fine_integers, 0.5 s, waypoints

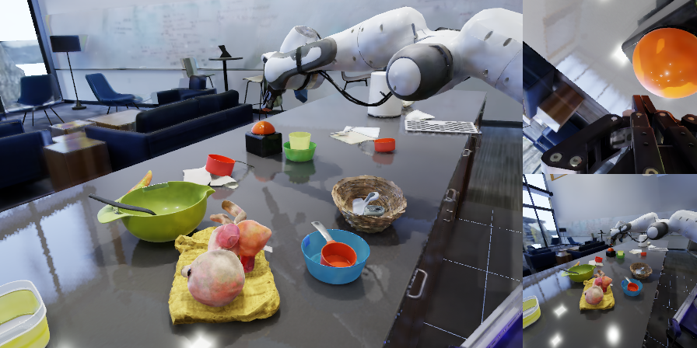R 949 -52 162, 65 -2 -76, -58 62 -52, 0. Camera -28 686 399, 75 -55 -37, -60 -80 -4
94882,-5158,16157,-10628,22350,-4269,24

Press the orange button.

95421,-4947,15946,-9685,22219,-4443,0
